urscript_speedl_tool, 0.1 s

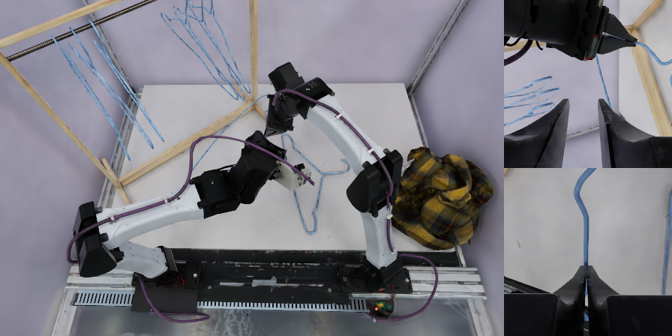R 23 749 548, -37 85 37, 92 39 2, 3. L -2 647 445, 36 34 87, -10 94 -32, 29. Camera 962, -3 87 49, 100 3 0

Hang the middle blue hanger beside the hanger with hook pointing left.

speedl(in_tool([-0.002, 0.001, 0.006, 0.00, 0.00, 0.00]), a=5) # right
rq_move(255) # right
speedl(in_tool([0.081, 0.109, 0.031, -0.30, 0.01, 0.64]), a=5) # left
rq_move(166) # left
